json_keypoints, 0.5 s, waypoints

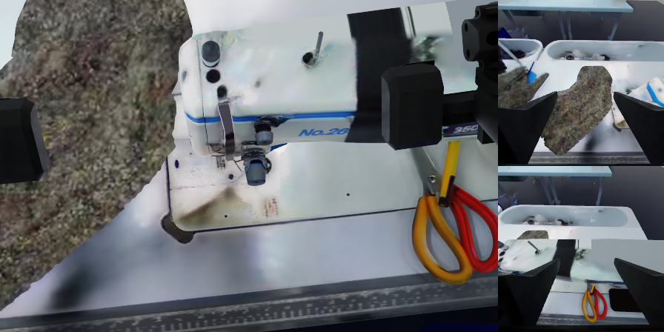R 350 -219 290, 76 4 -65, 4 -100 -1, 86. L 354 227 288, 76 -1 -65, -1 -100 1, 86. Camera 85 -1 847, 32 -4 -95, -11 -99 0
{"right": {"points": [259.1, -222.8, 369.0, 347.6, -165.6, 290.8, 351.9, -271.5, 290.1]}, "left": {"points": [262.1, 228.3, 365.4, 353.5, 173.9, 288.5, 354.1, 279.9, 287.4]}}

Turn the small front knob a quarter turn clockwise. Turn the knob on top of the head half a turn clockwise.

{"right": {"points": [224.0, -168.1, 323.2, 319.6, -140.5, 242.0, 340.2, -213.7, 292.9]}, "left": {"points": [267.4, 178.2, 370.2, 347.0, 118.9, 289.2, 362.1, 207.1, 288.9]}}
